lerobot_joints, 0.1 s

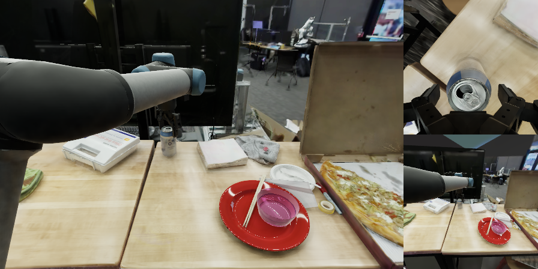R joints -179 -58 67 -98 -90 26, 709 140 109, 0 0 -100, -42 -91 0, 85. Camera 29 -256 525, 82 30 -48, 35 -94 2
{"j1.pos": -179.5, "j2.pos": -58.3, "j3.pos": 66.7, "j4.pos": -98.4, "j5.pos": -90.0, "j6.pos": 25.6, "grip.pos": 100}

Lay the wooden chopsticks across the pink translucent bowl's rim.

{"j1.pos": -179.5, "j2.pos": -59.0, "j3.pos": 61.4, "j4.pos": -92.6, "j5.pos": -90.0, "j6.pos": 25.6, "grip.pos": 100}
